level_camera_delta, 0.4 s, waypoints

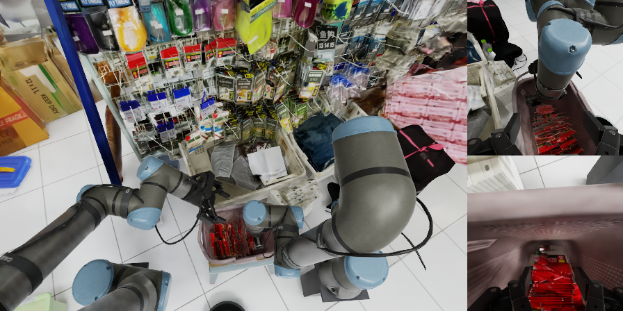R 103 1065 290, 13 99 2, 15 0 -99, 66. L -22 818 311, 72 68 -14, -13 -7 -99, 88. Camera 1380, 0 84 55, 100 0 0

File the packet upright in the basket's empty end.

R500484500500500499506 L500500500500500500500
